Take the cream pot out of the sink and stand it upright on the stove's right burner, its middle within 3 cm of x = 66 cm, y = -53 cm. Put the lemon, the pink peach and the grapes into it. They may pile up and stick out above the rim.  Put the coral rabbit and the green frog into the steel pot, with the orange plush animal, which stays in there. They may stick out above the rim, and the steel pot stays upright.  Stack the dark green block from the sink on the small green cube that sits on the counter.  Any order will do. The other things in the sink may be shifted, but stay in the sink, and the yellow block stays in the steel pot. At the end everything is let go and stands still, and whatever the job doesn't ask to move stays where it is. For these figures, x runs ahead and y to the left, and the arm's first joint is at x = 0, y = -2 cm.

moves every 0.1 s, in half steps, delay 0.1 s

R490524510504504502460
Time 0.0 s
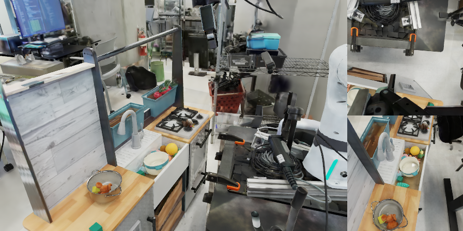C528 R529539425521596480481484403088e631465412

R480548521506506506460
R474568527510506508460
R474566527510506508466
R472560526508508507476
R472562526509508505486
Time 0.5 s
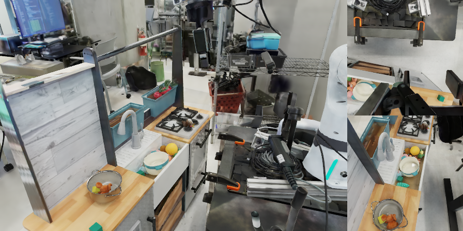C528 R524551431515598485476489404049e629465412

R471564528509506505500
R470562525508506507500
R471560528506508506500
R471560528509506505500
R469560527509506505500
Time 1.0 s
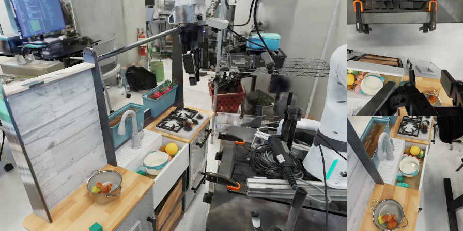C528 R517567438510599490470494405041e621465414

R469560527508506507500
R470560529506506506500
R470562529506506506500
R469560527507506504500
R469560528507504504500
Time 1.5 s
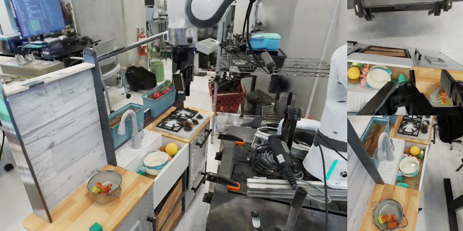C528 R509583444505600496465498406041e611466418

R469558528507504504500
R468560530506506506500
R469560528506506506500
R467558527506504506500
R467558527507504504500
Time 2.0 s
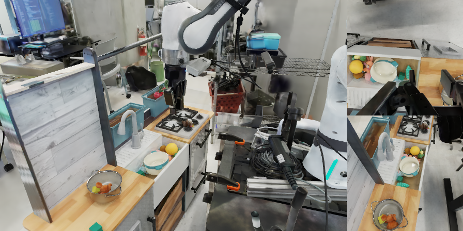C528 R502598451501600501461501408041e598470422

R466558529507506504500
R468560530507506504500
R469558528506504506500
R469560527506504506500
R468560526507506504500
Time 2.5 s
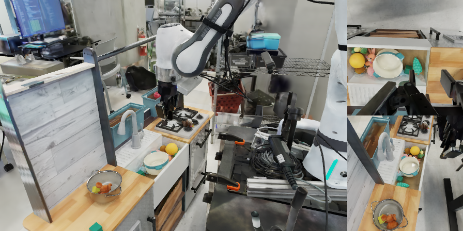C528 R494614459497600506457504410041e584477426

R467560527507506504500
R467560527507506504500
R471560528506506506500
R472562526507506504500
R470562525508506507500
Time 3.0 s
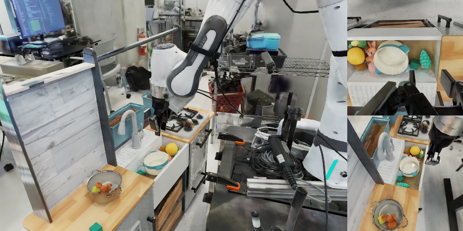C528 R487629465494599512452507413041e571487430

R470562525509506505500
R473564524508506507500
R474564527507506504500
R475564525506504506500
R475564525507506504500
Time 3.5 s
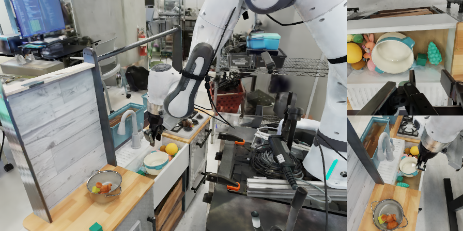C528 R480646471491598518447510416041e560500431

R477564522505504503500
R478564520
R483538514
R488532514
R489532508
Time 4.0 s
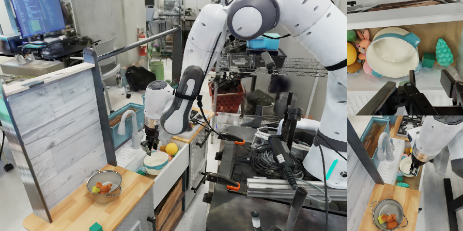C528 R476660476490597521445512418041e552514432

R488542509
R489530508
R493518505
R495516504
R495522504
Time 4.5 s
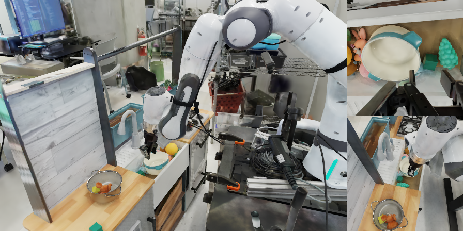C528 R475667478490597521445512418041e550520434

R493518505
R494514503
R495514502
R496516503
R496514503
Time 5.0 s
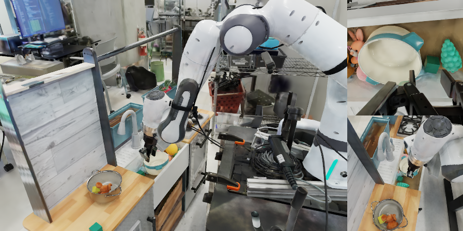C528 R474672479490597521445512418041e549524435

R496506503
R496502500
hold
hold
hold
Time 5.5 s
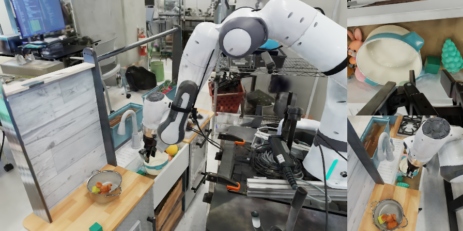C528 R473673479490597521445512418041e549526435

hold
R494524506
R491546513499500502500
R488564518
R487562516
R488546509
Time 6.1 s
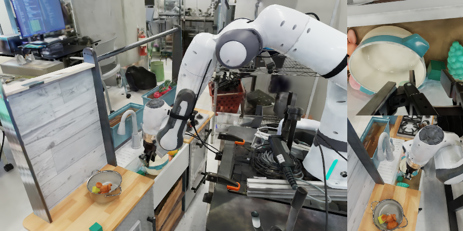C528 R472682482489597521445511417041e548534437

R492536507
R494526506
R496526507
R496516503499498502460
R497506501499498502460
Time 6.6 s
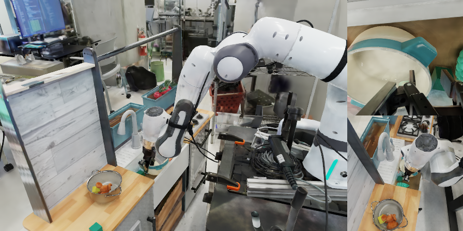C528 R471691484489597521445511417039e548544439

R497496501500500500463
R500496500500500500474
R499498497500500500484
R502498501500500500495
hold
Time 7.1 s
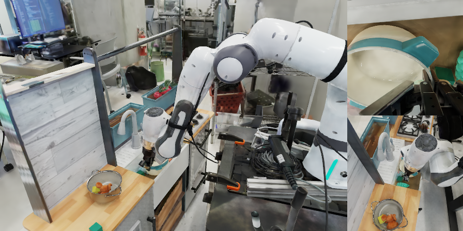C528 R470691484488597520445510417004e548544439

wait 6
R501484498
R502466496
R504450493
R505446491
R507442492
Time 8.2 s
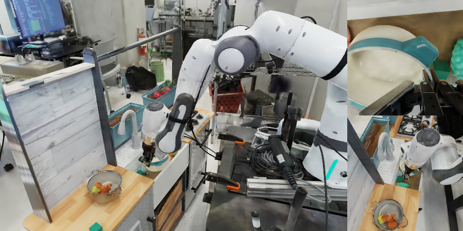C528 R471684483488597520445510417004e548537439

R508436493
R511428497
R512428500502500501496
R516436513
R520446522503500504496
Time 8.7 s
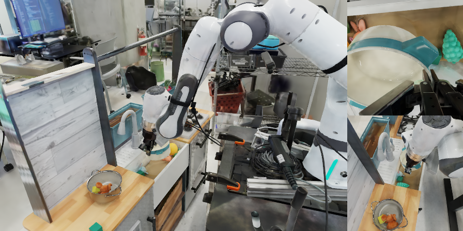C528 R472666483487597521445510417004e551522437

R514474517
R506494506
R498506495
R494502499
R496500503
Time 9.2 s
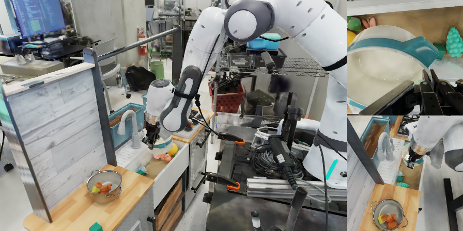C528 R475661485486597521445510417004e553516437

hold
hold
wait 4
R508492523
R517482548499500502496
R524474568501500503496
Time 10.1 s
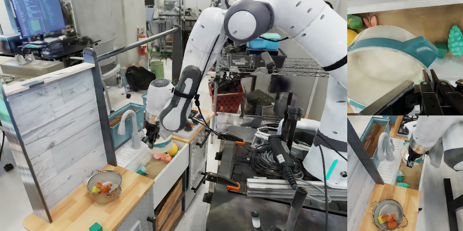C528 R475660488486597522445510417004e554516439

R524472564
R520478554500498504496
R519480556
R524478564
R523478563501500503496
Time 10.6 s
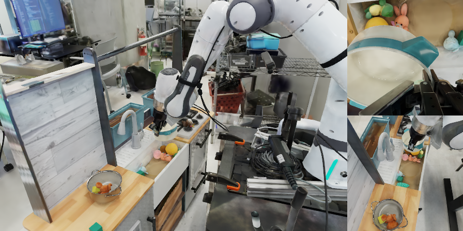C528 R481655505483596522444509417004e559513449

R520480559
R522482560500498504496
R523482563
R523480563
R521482562501500503496
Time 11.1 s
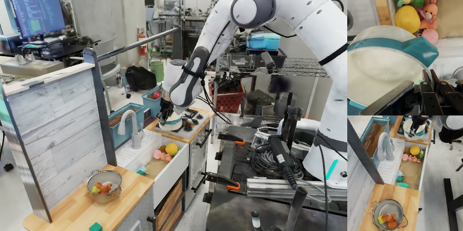C528 R487650522481595523444508418004e566512458

R519484561
R521486562
R522488564501498503496
R520488563
R523488563500498504496
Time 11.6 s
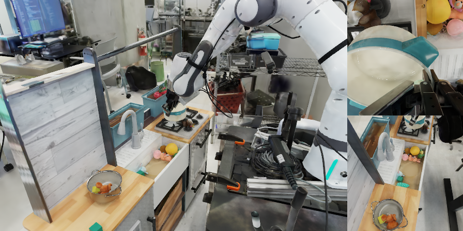C528 R493646539479595524444508418004e572513466

R520488563
R519488565
R519494565
R517496564500500504496
R519498565
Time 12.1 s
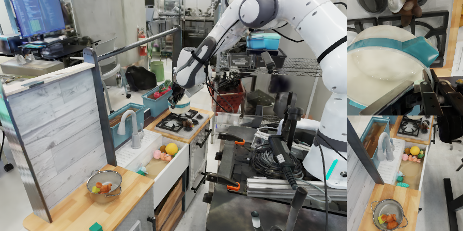C528 R499644556477594524444507418004e579517473

R521500566
R516508566501498503496
R513512564502498505496
R508512539
R503518527
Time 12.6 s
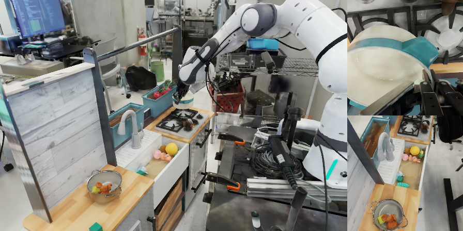C528 R505646573475593525444507418004e584526480

R496522520
R501530528
R502522522
R500514509
R496512503
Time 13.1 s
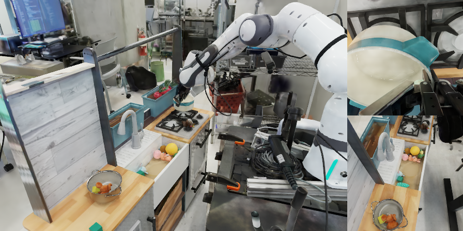C528 R506651578474593525444506418004e584534482

R496518503
R497514505
R495510504
R498510504
R498514504
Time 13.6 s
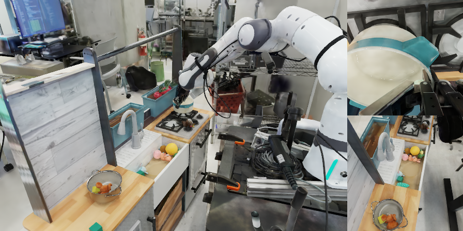C528 R505655578474593524444506417004e584538483

R498510504
R498502504499500502526
R499498502499500502526
R500498500500500500523
R500500500500500500514
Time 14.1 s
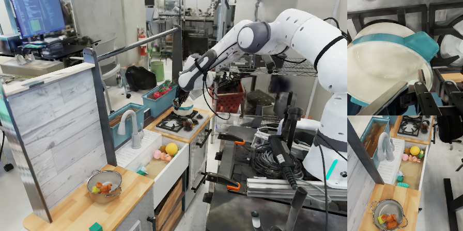C528 R505657578474593524444505418022e584540483

hold
hold
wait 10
R504474493
R509448487
R513430475501500498500
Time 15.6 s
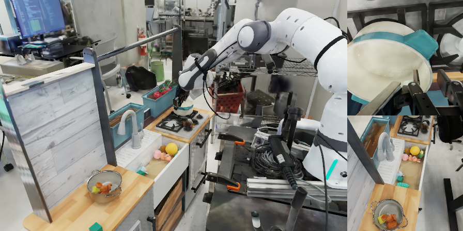C528 R505654578474593525444506418031e584538482

R513434468
R501460453505500496528
R493476442506500494528
R483498431505502496524
R484510434502502496515
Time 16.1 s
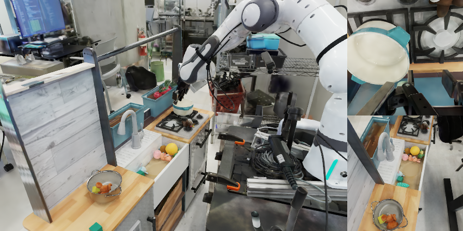C528 R504642567476593526444509418049e582520477

R486520442502502496505
R482522442505502496500
R480524441
R480526441504500497500
R483526447504500497500
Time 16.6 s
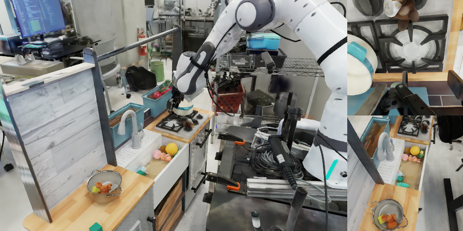C528 R498648551479594528444512418058e574517469

R480528448505502496500
R478532445505502496500
R478532445
R482530449504502497500
R482530449
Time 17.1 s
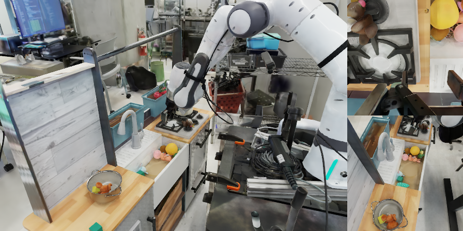C528 R492655536481594530444515418058e565519461

R479532447504502497500
R479534447504502497500
R481536455505502496500
R478536454
R486520476
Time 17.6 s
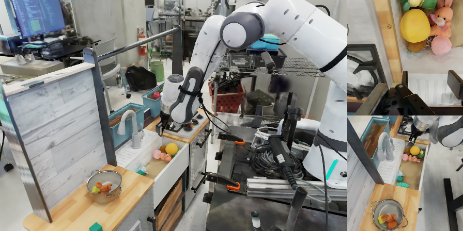C528 R487665521484593532444518419058e556524451

R490520485
R492522489504500497500
R486532476
R488520484
R494512499
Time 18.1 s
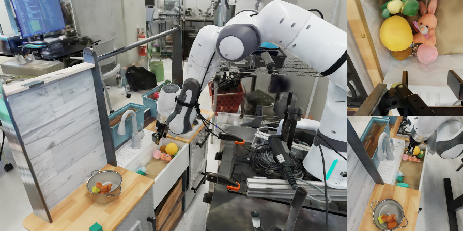C528 R483671514485593533444520419058e552530446

R497514505
R495520497
R491516495
R494510499
R496510500501502498500
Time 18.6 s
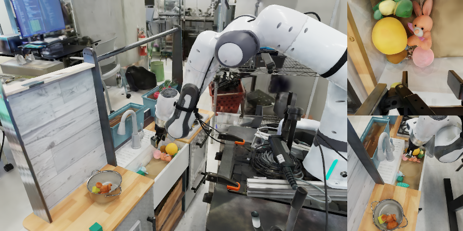C528 R482675513485593533444520419058e551534445

R496514498
R496510500
R499504502
R502500505
R500498504
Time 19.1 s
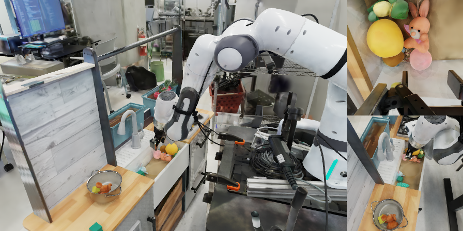C528 R481677512486593533444521420058e550536444

hold
hold
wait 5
R494524506500498500500
R490548510501496503500
R486568517
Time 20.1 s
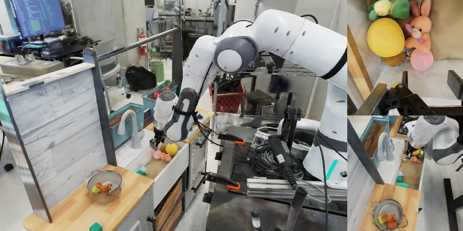C528 R481680513486593534445521420058e550539444

R484566521498498504500
R484550521
R488538518
R492530511
R492530507
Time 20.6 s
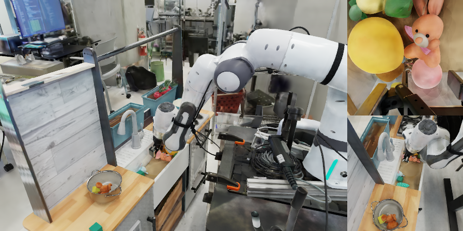C528 R478694518485593533445520419058e552555448

R494516506499500502460
R497504505499500502460
R499496502500500500460
R499498497500500500460
R501500498500500500461
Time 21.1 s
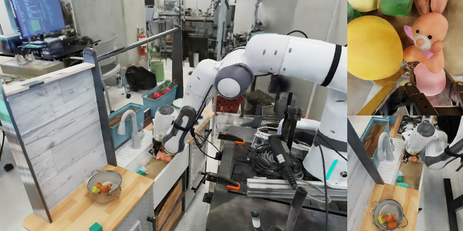C528 R477697519484593533445520419039e553559449

R502498501500500500461
R502498501500500500461
hold
hold
hold
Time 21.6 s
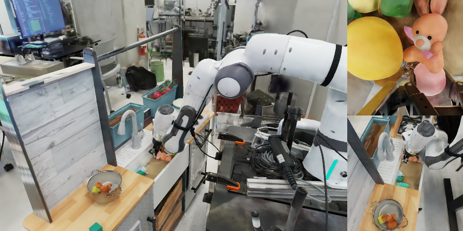C528 R478696519484593533445520419039e553558449

hold
R506484501
R512466502
R521444503
R526438503
R532426508500504504490
R535418515499508506490
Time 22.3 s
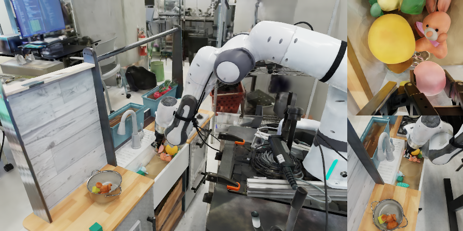C528 R481685520484593534445520419039e552546450

R537414529500510509490
R531418540499510506490
R524434543501508507490
R521446541499506506490
R509474521
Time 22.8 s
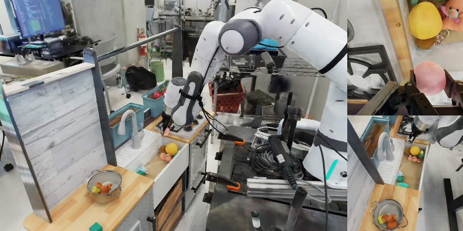C528 R489665529481592535437516424039e557528453

R503494506
R498506495
R498504499
R500500504
R500500504
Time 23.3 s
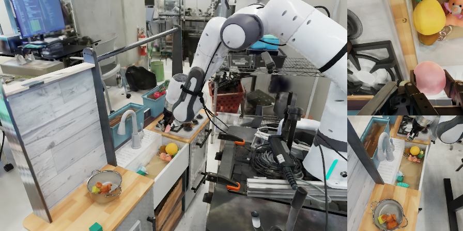C528 R490663531480592535436515424039e558525455

hold
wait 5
R507482515500502500490
R512462532501506503490
R519450545500506504490
R522452544499506506490
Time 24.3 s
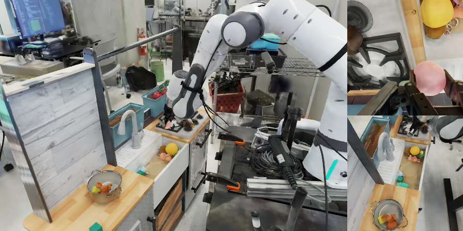C528 R491658536480591536434515426039e560523456

R522460544499506506490
R520462547499506506490
R520466547497506505490
R520468552497506505490
R522472555499506506490
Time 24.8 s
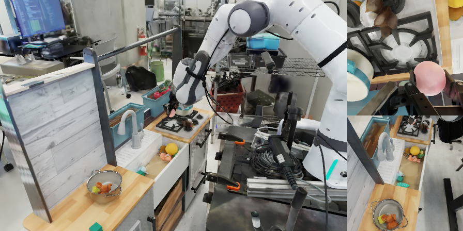C528 R497648549478590537429511431039e567518463

R520476554499506506490
R522484555499504506490
R520486559499504506490
R521492562499506506490
R519494561500506504490
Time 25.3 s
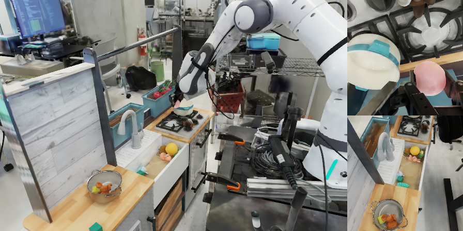C528 R503643564475589538424507435039e575518471

R519496561500504504490
R519500561499504506490
R520506563499506506490
R517508564499506506490
R512514561499506506490
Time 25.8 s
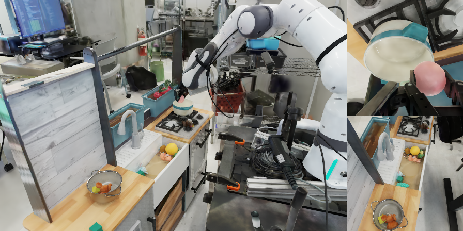C528 R509643580474588540421504439039e581526478

R512520561501506507490
R507534554500504504490
R499538540
R493528526
R494522519
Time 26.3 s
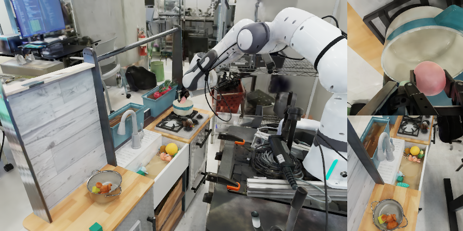C528 R511650593473587540418501442039e583540483

R493522512
R492524510
R495518509
R497510505
R497508505
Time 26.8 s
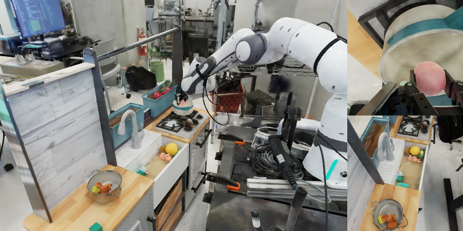C528 R510656595472587540418501442039e583550483

R497510505
R496512507
R496512507
R497508505
R498502504502502501514
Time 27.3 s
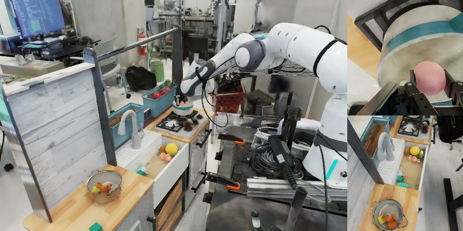C528 R509659596472587540419501442039e583554482

R501498503502502501512
R501498503502500501512
R502498501500500500505
R504498502
hold
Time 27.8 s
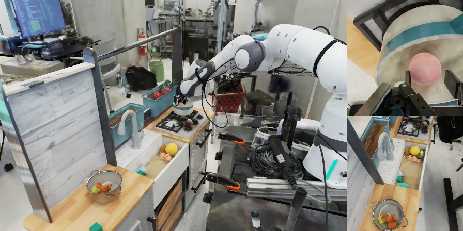C528 R509660596472587541418501442051e583555482

hold
hold
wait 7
R505474491
R511450483
R516434470499506497500
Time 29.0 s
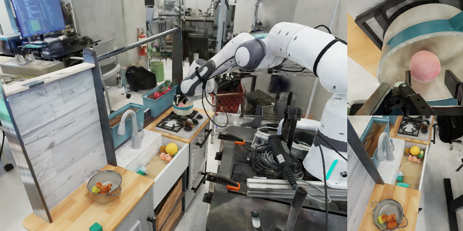C528 R510656595472587541418501442051e582551482

R517440464500512496500
R508458452502518492531
R500470441502522492531
R493484434502520492528
R489496432504518493518
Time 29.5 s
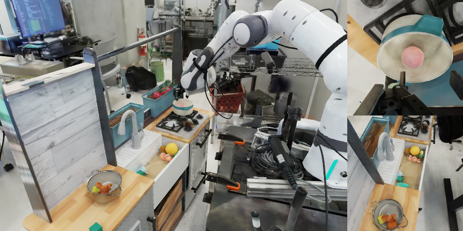C528 R511644584481588544412505453069e575529475

R489508437504516493508
R486510438504516493500
R483512439502516492500
R483514439502516492500
R483516440502516492500
